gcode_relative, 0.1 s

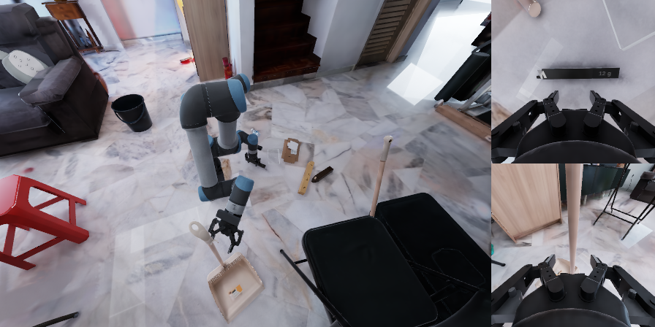R -60 -778 444, -60 -55 -58, -71 70 7, 75. L 356 -127 47, 0 -1 -100, 61 -79 1, 66. Camera -18 -997 1227, 21 59 -78, 93 -36 -2

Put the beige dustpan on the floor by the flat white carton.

T1 G91 G1 X-2.9 Y-2.1 Z-2.8 A-0.2 B0.1 C-2.9 S52.9
T2 G91 G1 X0.0 Y0.0 Z-2.9 A0.0 B0.0 C0.0 S66.0
